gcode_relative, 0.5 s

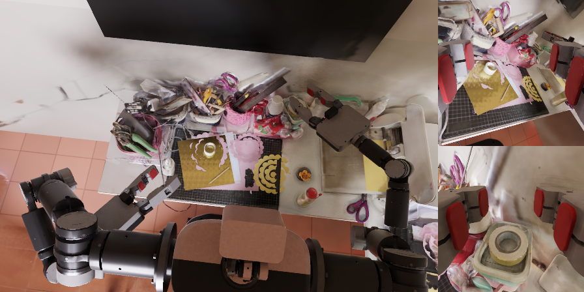R 618 -199 219, 71 63 -31, 67 -75 2, 70. L 258 252 230, 79 -56 -24, -36 -75 55, 106. Camera 6 58 1296, 33 2 -94, 11 -99 1

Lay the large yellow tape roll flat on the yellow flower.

T1 G91 G1 X-0.2 Y-0.2 Z-7.1 A1.4 B-2.2 C-0.1 S72.5
